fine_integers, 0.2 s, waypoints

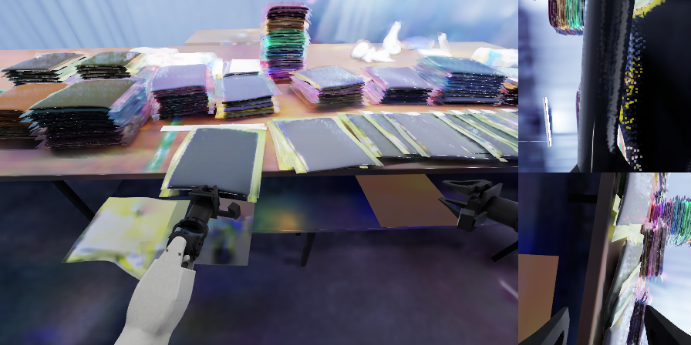R 551 -459 67, 85 40 -34, 31 15 94, 54. L 611 202 47, 98 -19 1, 1 1 -100, 8. Base. Head 0 44. Camera 158 56 513, 73 1 -68, 0 -100 -2
55138,-45868,6655,11587,18341,12815,5395,61130,20191,4655,-10992,13421,-13413,795,0,0,0,0,7647

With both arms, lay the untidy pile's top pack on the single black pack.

55156,-45974,6558,11600,18258,12649,5422,61089,20307,4304,-10822,13439,-13703,33,1,0,2,0,7641
